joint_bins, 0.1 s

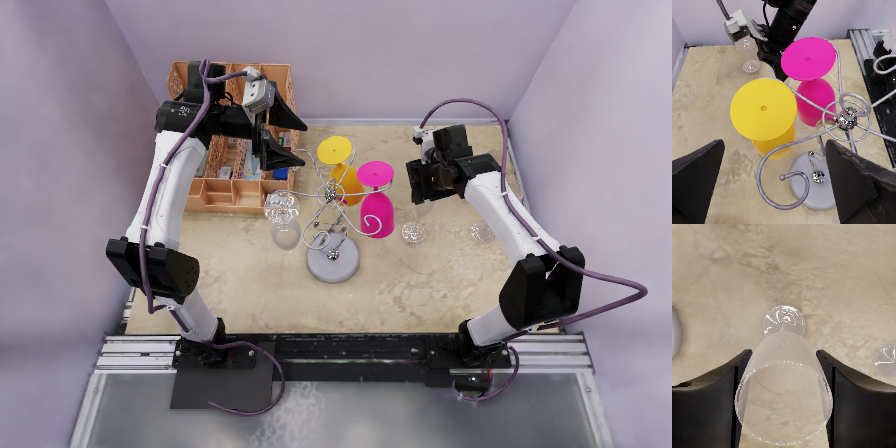R joints 14 88 77 -46 -3 -2, 357 -209 174, 52 18 -84, 30 -95 -2, 51. L joints -10 100 115 -58 76 46, 337 83 390, 0 -99 -17, -100 2 -6, 81. Camera -161 11 951, 49 0 -87, 0 -100 0

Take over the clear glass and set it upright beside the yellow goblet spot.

128 128 129 126 128 128 30 128 128 128 128 128 128 232
